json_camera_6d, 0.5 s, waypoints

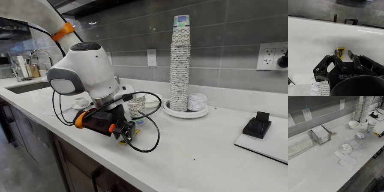R -78 158 535, 18 82 55, -86 -13 49, 52. Camera 332, -7 -94 -32
{"arm": {"position": [-0.078, 0.158, 0.535], "rotation": [-0.470, 0.561, -0.681, -0.864, -0.134, 0.486], "gripper": 0.052}}

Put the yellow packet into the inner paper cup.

{"arm": {"position": [-0.075, 0.164, 0.537], "rotation": [-0.469, 0.562, -0.681, -0.862, -0.126, 0.490], "gripper": 0.052}}
